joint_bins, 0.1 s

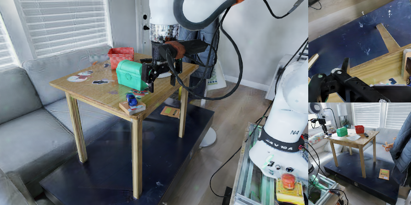R joints 1 -21 21 -137 6 117 45, 406 170 68, 1 -2 -100, 45 89 -1, 87. Camera 137 678 361, 44 -73 -52, -86 -51 1

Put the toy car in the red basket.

127 134 132 135 122 129 140 255
